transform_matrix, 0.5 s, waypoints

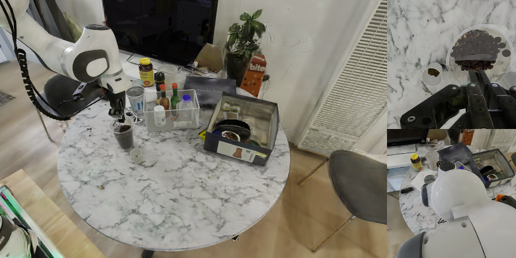R 481 116 165, -2 -1 -100, 83 56 -2, 8. Camera 131 -473 735, 59 41 -70, 59 -81 3
matrix: -0.558 0.830 -0.022 0.481 0.830 0.558 -0.006 0.116 0.007 -0.022 -1.000 0.165; gripper: 0.008

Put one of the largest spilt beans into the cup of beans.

matrix: -0.557 0.831 -0.002 0.493 0.831 0.557 -0.001 0.116 0.000 -0.002 -1.000 0.163; gripper: 0.000
